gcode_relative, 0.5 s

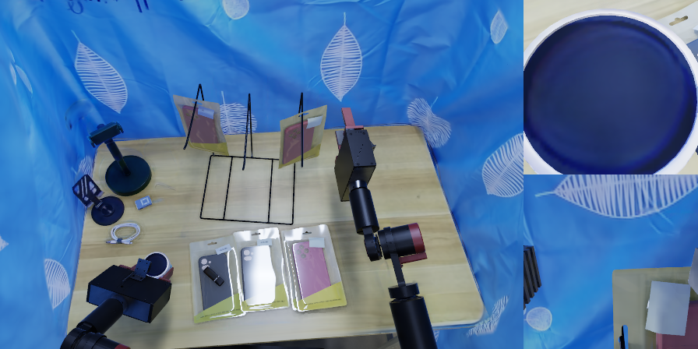R 622 -178 294, 99 11 -3, -3 1 -100, 70. L 338 241 96, 67 -18 -72, -26 -97 0, 62. Camera 62 -16 1005, 51 2 -86, 4 -100 0

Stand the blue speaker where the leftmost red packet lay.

T1 G91 G1 X0.0 Y0.0 Z0.0 A0.0 B0.0 C0.0 S69.2
T2 G91 G1 X1.7 Y-0.7 Z-20.4 A0.0 B0.0 C0.0 S51.2
